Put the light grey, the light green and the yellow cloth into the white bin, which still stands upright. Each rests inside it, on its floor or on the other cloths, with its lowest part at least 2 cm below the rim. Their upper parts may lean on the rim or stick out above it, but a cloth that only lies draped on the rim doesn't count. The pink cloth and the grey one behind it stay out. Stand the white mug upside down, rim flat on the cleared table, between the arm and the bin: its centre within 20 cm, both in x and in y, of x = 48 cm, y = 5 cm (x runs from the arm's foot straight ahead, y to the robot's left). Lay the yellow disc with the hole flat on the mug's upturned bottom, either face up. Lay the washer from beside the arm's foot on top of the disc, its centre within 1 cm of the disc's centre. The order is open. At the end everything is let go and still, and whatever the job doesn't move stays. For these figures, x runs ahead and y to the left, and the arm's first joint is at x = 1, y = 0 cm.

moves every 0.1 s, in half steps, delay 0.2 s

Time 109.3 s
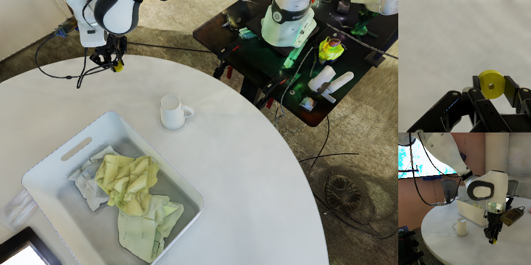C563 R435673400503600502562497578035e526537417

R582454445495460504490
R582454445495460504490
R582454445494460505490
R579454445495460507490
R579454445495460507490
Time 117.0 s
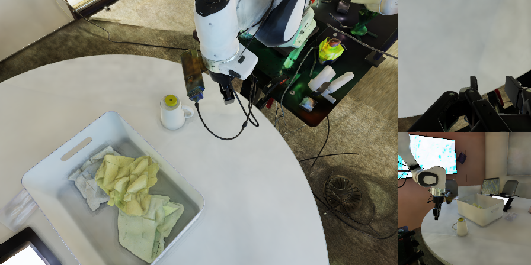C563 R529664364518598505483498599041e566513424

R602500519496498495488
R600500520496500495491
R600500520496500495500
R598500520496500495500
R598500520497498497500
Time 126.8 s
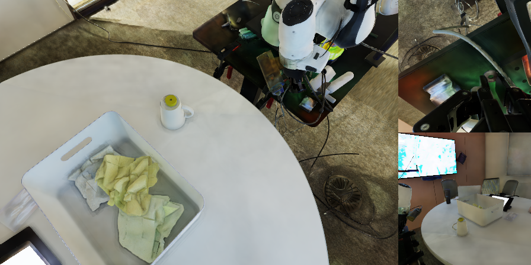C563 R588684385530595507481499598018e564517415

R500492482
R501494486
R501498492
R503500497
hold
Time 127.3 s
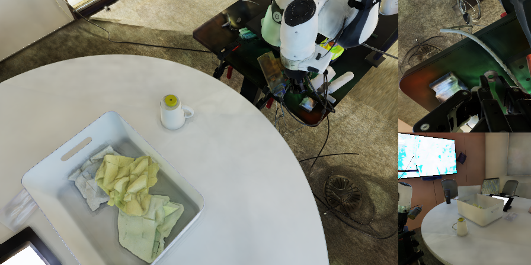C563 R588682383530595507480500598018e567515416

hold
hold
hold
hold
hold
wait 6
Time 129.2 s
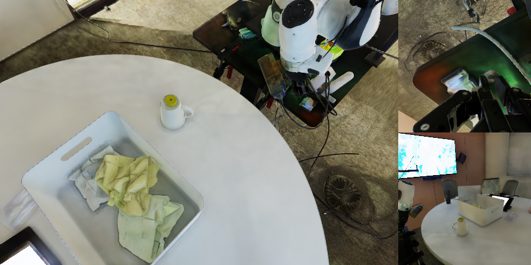C563 R587677377534594506482500598018e575514420

R406438469501502507490
R401448478502506506490
R396460491503510503490
R397468495503512500490
R398472499503514500490e462496501
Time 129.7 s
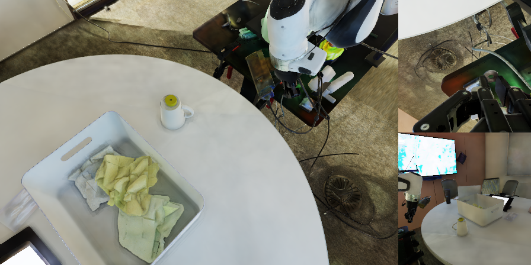C563 R572667369530595503485501599018e590512427

R401476500503514497490e452496501
R405478499503514497490
R412480498505514496490
R411482496505516496490
R410480495503516495490
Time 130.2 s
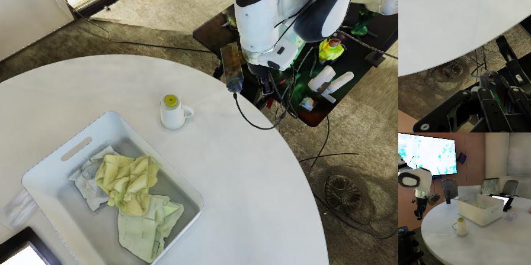C563 R553663368529596500495501600018e585512427

R410482495503516495490
R410482495503516495490
R407482494503516495490
R407482494503516495490
R407482494502514493490
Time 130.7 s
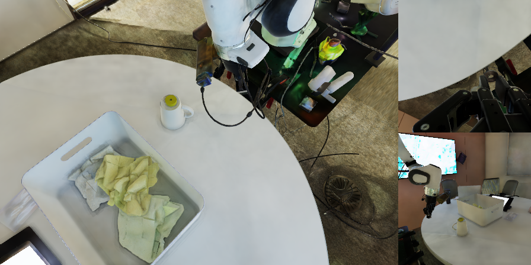C563 R535659367529596497505501600018e575512427

R407484494502514493490
R407484494502516493490
R407484494503516495490
R407486494503516495490
R406486493502516496490
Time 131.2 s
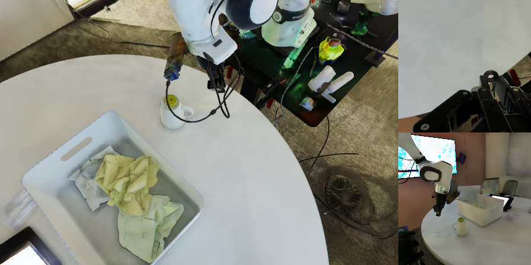C563 R518655365529596494516501599018e564513428

R404490491502516496490
R404492491503514495490
R403498490503514495490
R404502489503514495490e422532500
R431504492502510493490e441526497
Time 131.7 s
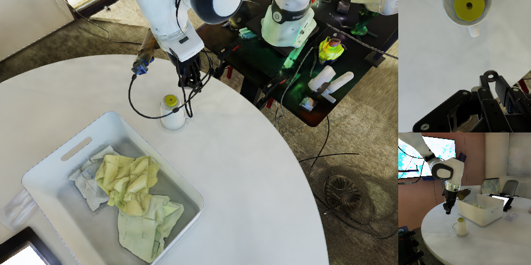C563 R500653363528596491526502597018e553516430

R440512490503510495490
R449516488505508496490
R450518490506508498490
R464516494505506496490
R473522499505502496490
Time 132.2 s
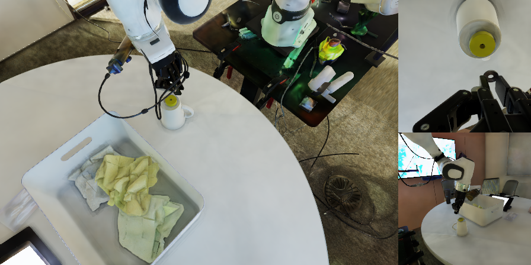C563 R488654361528595488533502594018e543520430

R481526503
R485528504
R487528503
R490522503
R491522502
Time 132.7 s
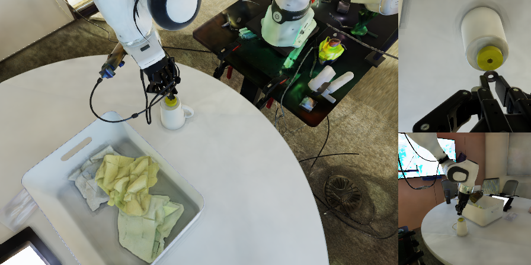C563 R485657360530595487534502594018e538523430

R493522504
R493524504
R491522505
R491518505
R490512503
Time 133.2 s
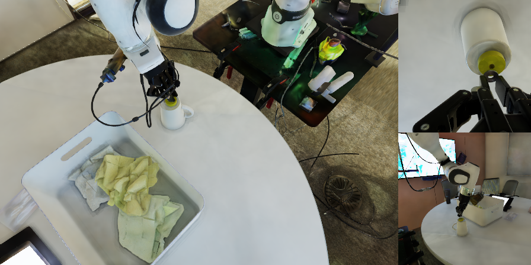C563 R485660360531594488534501594018e536525430

R490510503
R490508503
R491508505
R493506504
R496504501
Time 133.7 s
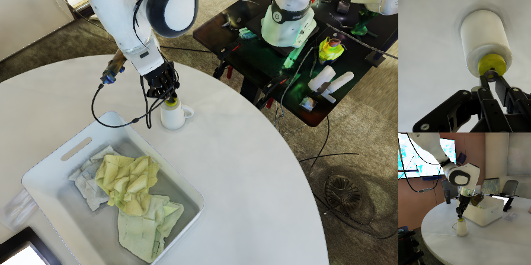C563 R484661360530595489534500594018e535525430

hold
hold
hold
hold
R501500502
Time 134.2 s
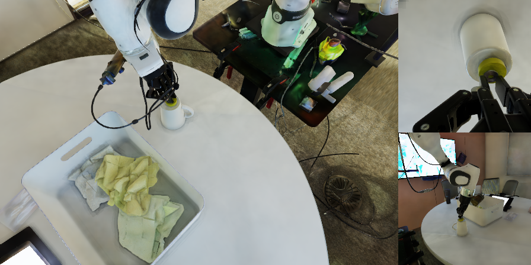C563 R483662360530595490534500594018e534526429

R503502503
R504504505
R504504505
R505506506
R506506508
R505504506500500500519
R505504506500500500519
R505502506500500500519
R505502506500500500511
R505502506
R507502505
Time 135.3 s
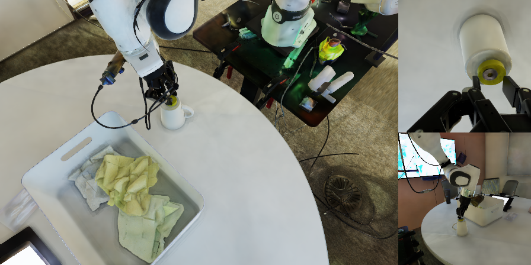C563 R483662360530595489534500594037e534526429

R504500505
R504500505
R503498503
R500496503
R500496503
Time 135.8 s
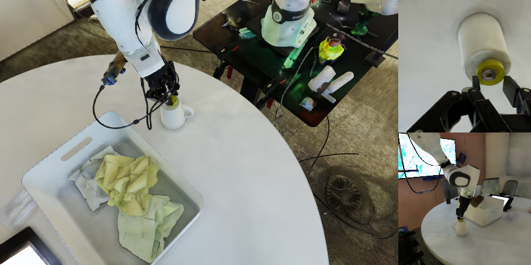C563 R484663361530595490534499594037e534526429

R500482503
R500468503
R495442504500500500510
R495422504500500500510
R494392505499500498522
R490370506499498496514
R494396502499498496512
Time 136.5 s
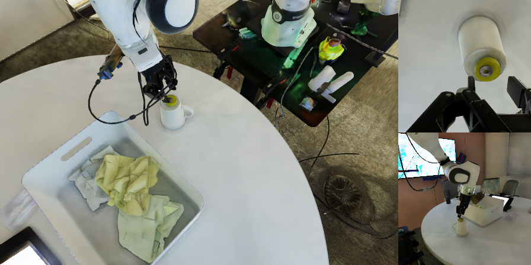C563 R482656362528596490535500594050e538523430

R500432500
R507468496498498494500
R512488495496498493500
R510494494496498493500
R510494494496498493500
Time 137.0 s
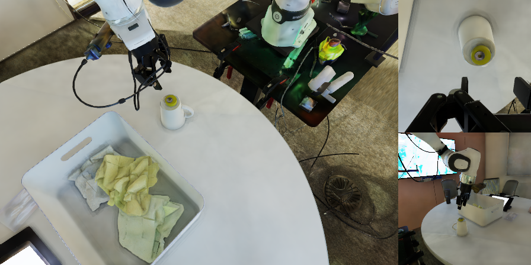C563 R480643363526596491535499594061e545519431

R508496494498498494500
R503496495
R498496494
R496498495
R496500495
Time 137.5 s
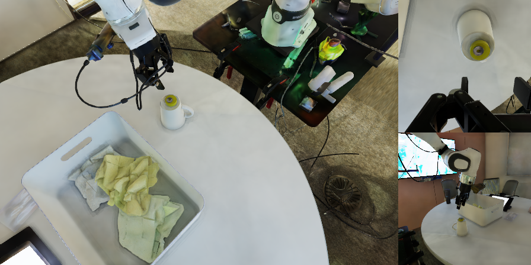C563 R481643363529595490534499594061e545519431

R497502497
R499504498
hold
hold
hold
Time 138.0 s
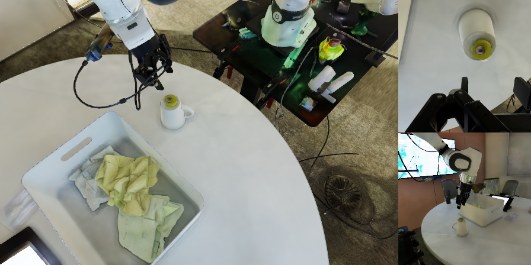C563 R481643362530595490534499594061e544519431

hold
hold
hold
hold
hold
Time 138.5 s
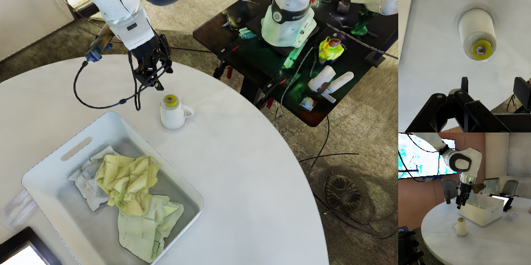C563 R481643362530595490534499594061e544519431

hold
hold
hold
hold
hold
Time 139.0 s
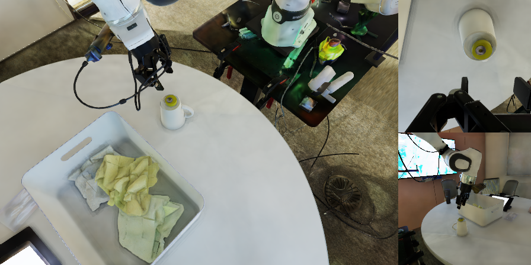C563 R481643362530595490534499594061e544519431

hold
hold
hold
hold
hold
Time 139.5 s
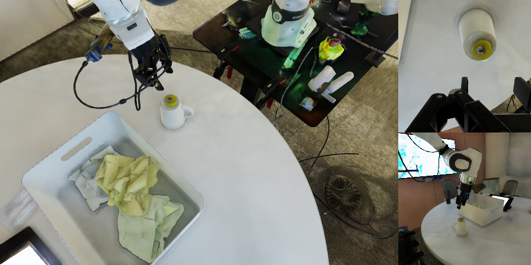C563 R481643362530595490534499594061e544519431

done
